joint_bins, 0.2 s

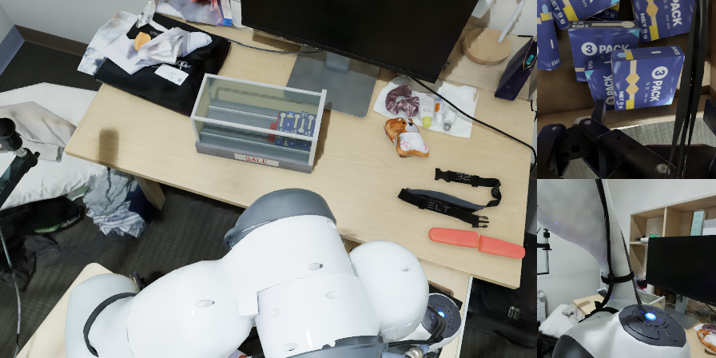R joints -53 37 -2 -132 10 172 124, 275 -435 21, 2 -6 -100, -13 -99 6, 88. Camera 49 -212 1122, 39 17 -90, 40 -92 0

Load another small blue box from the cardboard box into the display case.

128 132 129 130 128 130 128 255
